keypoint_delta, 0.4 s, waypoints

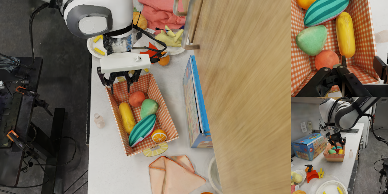R -86 714 399, -3 94 -35, -98 -10 -18, 50. Camera 848, 0 89 46, 100 0 0

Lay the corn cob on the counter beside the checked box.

R504500507498496491509494485
